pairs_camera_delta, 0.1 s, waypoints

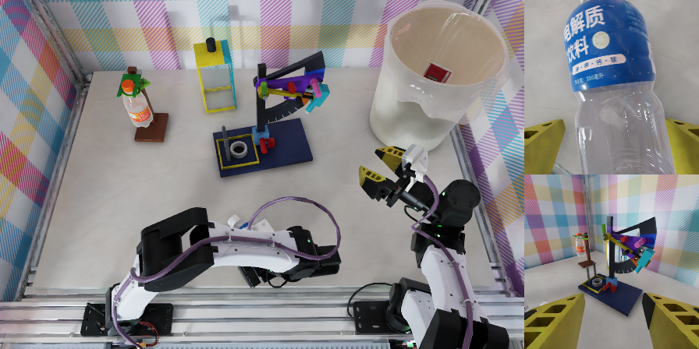R 229 -26 826, -73 -60 32, 68 -63 36, 54. L 5 197 953, -29 8 95, 82 -49 29, 89. Camera 948, -1 -50 -87

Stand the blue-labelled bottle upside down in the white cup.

R: position x=+0 y=+0 z=-1 rotation rx=+0.6 ry=+0.3 rz=+0.1 grip=+1 | L: position x=+6 y=-6 z=+6 rotation rx=+0.7 ry=+1.8 rz=-0.3 grip=+1
